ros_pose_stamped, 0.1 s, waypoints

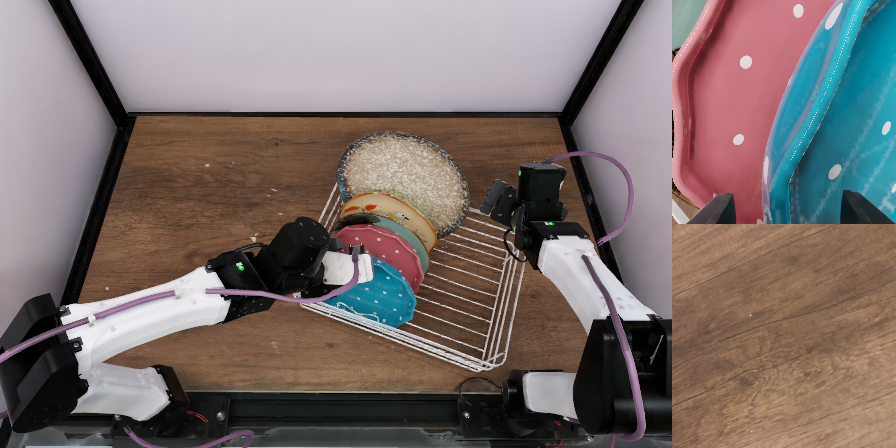R 365 -340 158, 72 -22 -66, -40 -90 -15, 88. L 230 2 181, 53 -55 -64, -82 -16 -54, 36. Camera -178 7 935, 54 1 -84, 0 -100 -1
right_pose: {position: {x: 0.3646, y: -0.3397, z: 0.1579}, orientation: {x: 0.883, y: -0.219, z: 0.415, w: 0.020}}
right_gripper: {position: 0.0878}
left_pose: {position: {x: 0.2303, y: 0.0018, z: 0.1813}, orientation: {x: 0.632, y: -0.649, z: 0.423, w: 0.003}}
left_gripper: {position: 0.0360}

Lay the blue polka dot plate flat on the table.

right_pose: {position: {x: 0.3647, y: -0.3397, z: 0.1580}, orientation: {x: 0.883, y: -0.219, z: 0.415, w: 0.020}}
left_pose: {position: {x: 0.2290, y: 0.0019, z: 0.1808}, orientation: {x: 0.632, y: -0.651, z: 0.421, w: 0.006}}
left_gripper: {position: 0.0000}
